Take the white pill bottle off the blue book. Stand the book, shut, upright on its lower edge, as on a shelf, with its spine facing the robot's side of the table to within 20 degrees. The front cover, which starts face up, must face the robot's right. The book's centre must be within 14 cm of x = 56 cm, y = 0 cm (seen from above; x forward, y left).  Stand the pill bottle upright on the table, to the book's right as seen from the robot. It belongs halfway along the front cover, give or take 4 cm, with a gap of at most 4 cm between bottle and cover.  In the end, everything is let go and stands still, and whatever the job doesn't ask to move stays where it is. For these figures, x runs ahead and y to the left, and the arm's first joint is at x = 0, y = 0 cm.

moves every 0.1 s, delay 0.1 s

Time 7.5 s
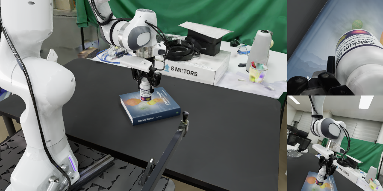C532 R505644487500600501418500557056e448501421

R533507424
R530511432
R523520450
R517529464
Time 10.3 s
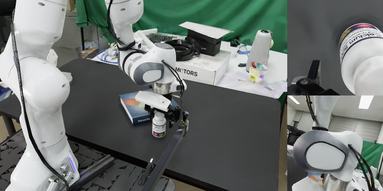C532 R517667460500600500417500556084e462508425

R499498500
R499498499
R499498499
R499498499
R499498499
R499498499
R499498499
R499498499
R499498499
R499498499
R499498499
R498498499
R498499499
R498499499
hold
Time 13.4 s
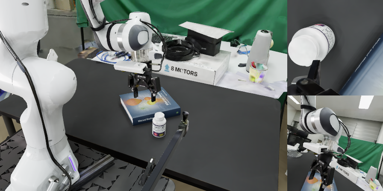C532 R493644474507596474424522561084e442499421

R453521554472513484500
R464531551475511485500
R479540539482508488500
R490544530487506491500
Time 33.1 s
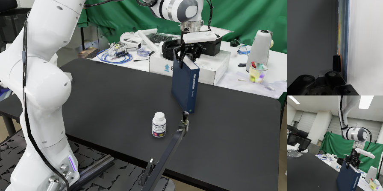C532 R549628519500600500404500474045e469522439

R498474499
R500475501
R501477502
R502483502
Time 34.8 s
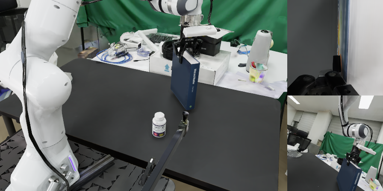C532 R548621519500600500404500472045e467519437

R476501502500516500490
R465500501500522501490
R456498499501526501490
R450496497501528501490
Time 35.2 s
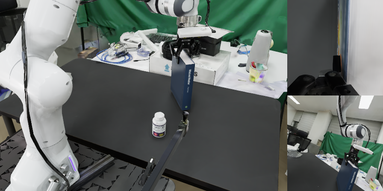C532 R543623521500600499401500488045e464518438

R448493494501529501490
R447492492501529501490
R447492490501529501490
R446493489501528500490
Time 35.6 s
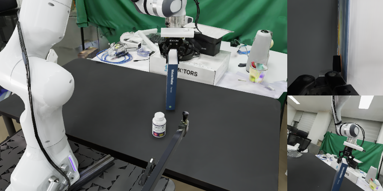C532 R530624522500600499401500513045e458513437

R445494488501526500490
R447495487502523500490
R451495486501520500490
R465494486501514500490
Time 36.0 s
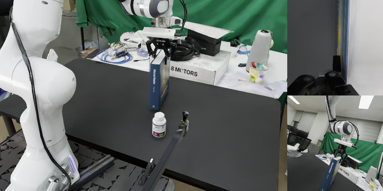C532 R516624522500600499406501534045e452509435

R476495485501511500490
R485496486501509500490
R494499487501507500490
R498500489501506500490
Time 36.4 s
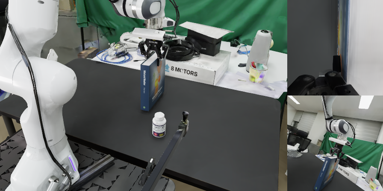C532 R511625520500600499409500541045e449507433

R499502491501504500490
R498503493502504500490
R497504495502503500490
R496505496501503500490
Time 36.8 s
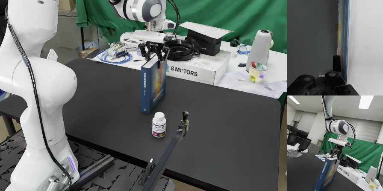C532 R512627518500600499409501542045e449507432

R496505497501503501490
R496506498501503501490
R496509498501503501490
R496509498
R496510498
R496511498
R496512498
R496512498
R496512498501502501539
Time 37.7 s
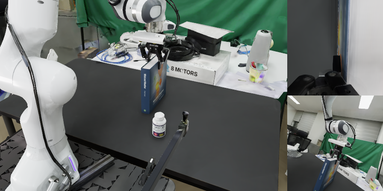C532 R512628518500600499409501542045e449506432

R496512498501502501539
R496512498501502501539
R493515493499502502532
R492519490497502502523
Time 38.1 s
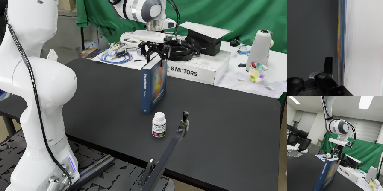C532 R512626520501600502410500543069e449506432

R493519490497501502515
R495515494498501501507
R498509498
R500504501
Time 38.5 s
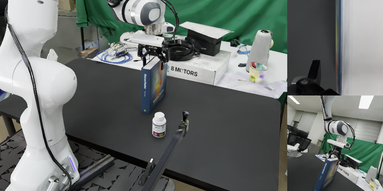C532 R510630517500600500410500544084e449506432

R502501502
R502499502
R502498501
R502498501
R502498501
R502499501
R501499501
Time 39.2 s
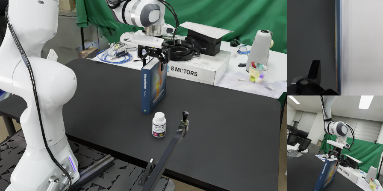C532 R510631517500600500410500544084e449507432

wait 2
R500494500
R500487499
R498470494
R494455487
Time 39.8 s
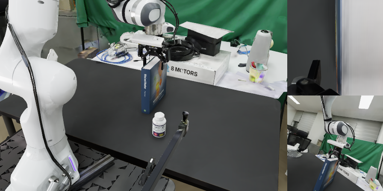C532 R511629519500600501410500544084e449506431

R488443475
R483437464
R481448460
R479462457
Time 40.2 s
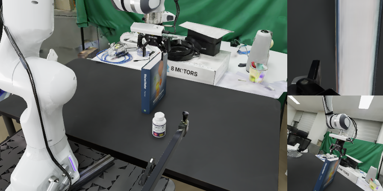C532 R510613515501600501410500544084e446501424

R482480464
R486492473
R490498480
R493501485
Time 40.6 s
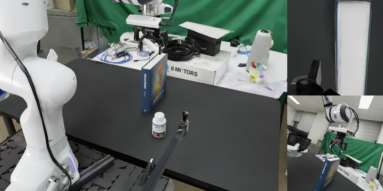C532 R507608509500600502410500544084e442498417

R494500487
R495499488
R496498490
R496497492
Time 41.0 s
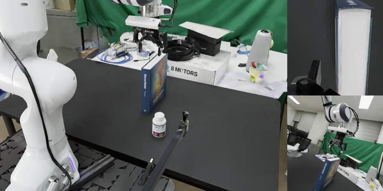C532 R506609507500600500410500544084e441497416

R497497496
R497499499
R498500501
R499501502
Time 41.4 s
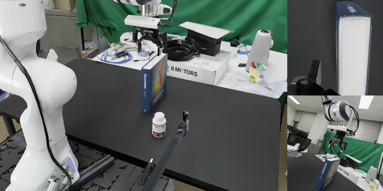C532 R505608506500600500410500544084e441497415

R500501502
R501501501
R502501501
R502501501
R502501501
R501501502
R501501502
R501501502
R501501502
R501501502
R501501502
R501501502
R501500502
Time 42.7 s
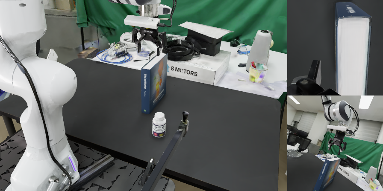C532 R505608506500600500410500544084e441497415

R501500502
R501499502
R501499502
hold
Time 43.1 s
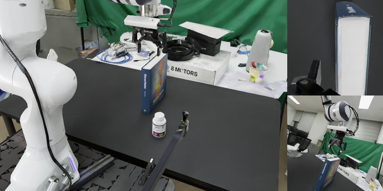C532 R505608506500600500410500544084e441497415

hold
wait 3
R501501495501496501500
R503501491502492501500
R508501478505481502500
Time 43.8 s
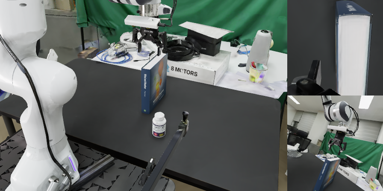C532 R505608506500600500409500542084e441497415

R512502466509472504500
R515502451513463505500
R516501444516459506500
R509499454514467504500
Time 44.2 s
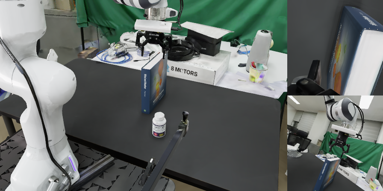C532 R511610496494600505401494512084e441496411

R508498454515465504500
R506498456516462504500
R503499465514469503500
R505499458515465504500
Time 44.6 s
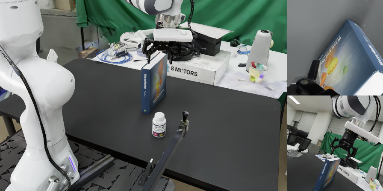C532 R516610484487598513403490477084e441495406

R506499453516460505500
R509498446518454507500
R513498441519451507500
R514503447518454506500
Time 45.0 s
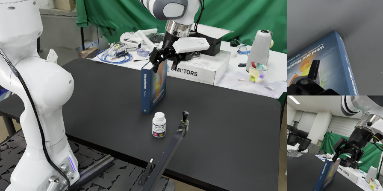C532 R519611468475595516422490438084e443495403

R516509455517457506500
R512526471514467505500
R510541483511475504500
R506557494508485503500
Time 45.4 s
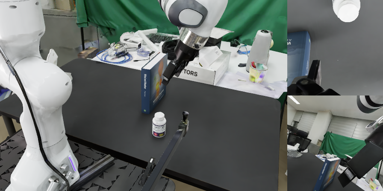C532 R522615454464592516450496413084e449497405

R504567500506492502500
R505567503505496500500
R506563503504498499500
R505549503504499499500
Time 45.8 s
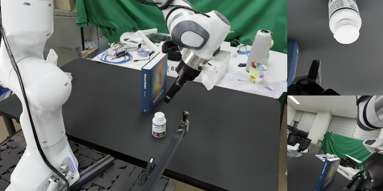C532 R522634453460591515457496410084e457501414

R504535503504500499500
R505519503505501498500
R506507504505501498500
R506501504505501498500
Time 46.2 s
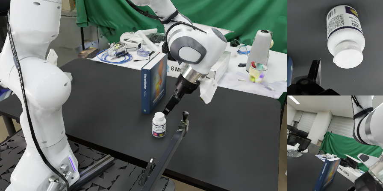C532 R522643453460590514458495409084e461505419

R506499504505501498500
R505499504505501498500
R504500503505501498500
R503500502504501498500
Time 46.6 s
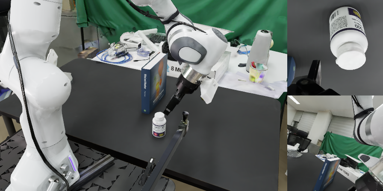C532 R523643454461591516457497410084e462505419

R501500501503501499500
hold
R497500500
R497500499
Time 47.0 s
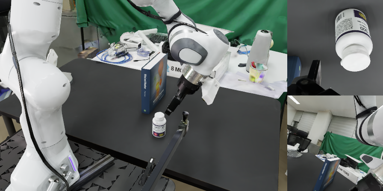C532 R524643454462590518457500410084e462505418

R497499499
R498499499
R498498500
R499497500
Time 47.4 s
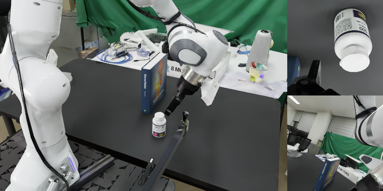C532 R524643454462590518457500410084e462505418

R499497500
R499498500
hold
hold
hold
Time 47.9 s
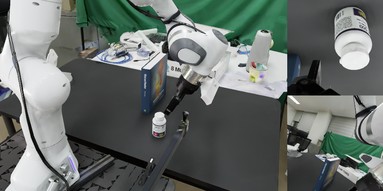C532 R523643454462590519457500410084e461505418

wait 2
R499506501
R498512503
R494523506
R491534509
R487546510
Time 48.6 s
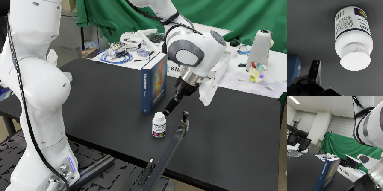C532 R522646455462591519456501410084e462506419

R484555510
R484556509e525523517
R485553508e526523514
R490540505
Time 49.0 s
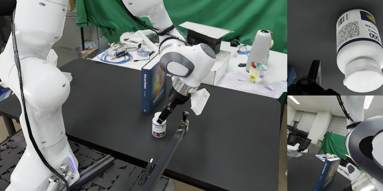C532 R516660459462591518457500410084e466509423

R495528503
R500516502
R502509502
R503506502501500501460e511504493
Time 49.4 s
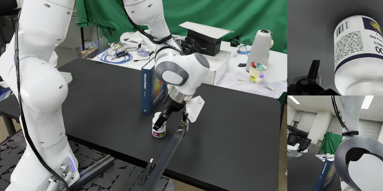C532 R514665459462591518457500410084e469512424

R503505502501500501460e512504491
R503505500500499501460
R503504497499499500460
R503503499498499500460
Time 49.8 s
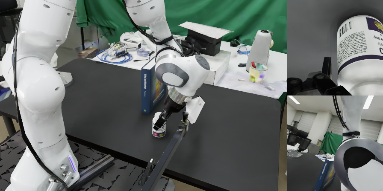C532 R514666459462590520456501410056e471512422

R502503501498499500460
R501503501498499500460
R501503501499500500460
R501503500
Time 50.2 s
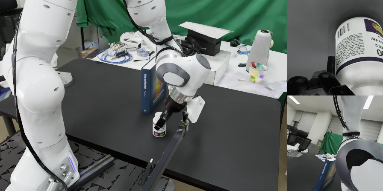C532 R514666459462591519458501409055e471513422

R500503500
R500501499
R500499499
R500493500
R500488501
R502484506e496492489
R502480511e495492489
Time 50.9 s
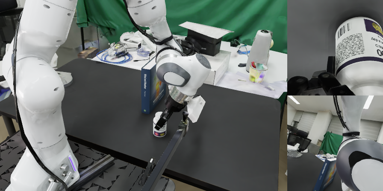C532 R515666460462591518458500409055e472513422

R504480521
R505481527
R505484533
R505487536
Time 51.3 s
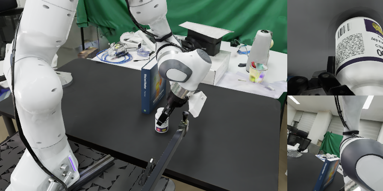C532 R518663467463591518458501409055e472513422

R506491537
R506494537
R506496538499501503490e508512511
R507496538499500503490e508513511
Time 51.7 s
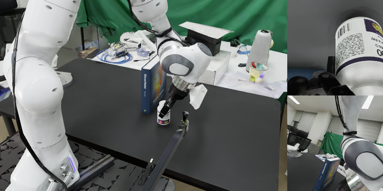C532 R520662477464591519457502410055e473515424

R507496538
R508495538
R509495538
R508495538
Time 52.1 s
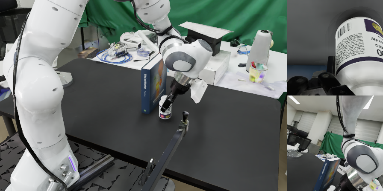C532 R523662488463591519457502410055e476520428

R508495539
R507495539
R508495539
R508495539
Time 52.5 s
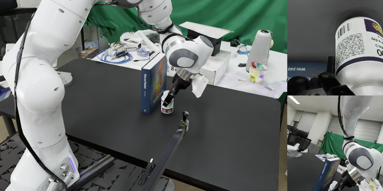C532 R526662499463591519457502410055e478525432

R506497534
R504499530
R501501522
R498503515
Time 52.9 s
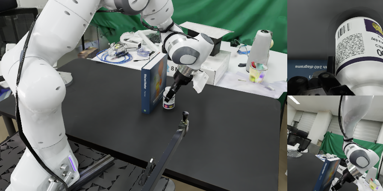C532 R528663508463591520457502410055e480530435

R496504509
R495503505
R495502504
R496501503
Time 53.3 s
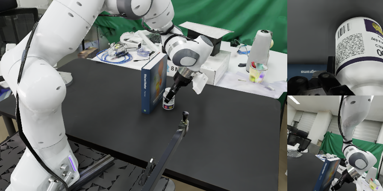C532 R528666510462591519457501410055e481533437

R496502503
R495502502
R495503502
R495503502
R495502502498500501529
R495502502498500501529
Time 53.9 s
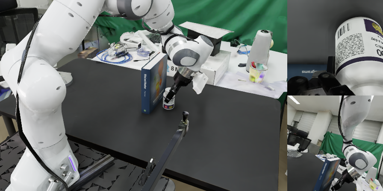C532 R529666510462591519457501410055e481533437

R495502502498500501529
R496501502499500501522
R498498502499500500514
R499495501499500500505
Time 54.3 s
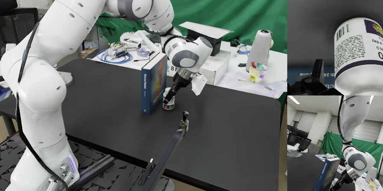C532 R527668511462590519457500410085e481534438

R500495500
R500495498
R500496497
R499497497
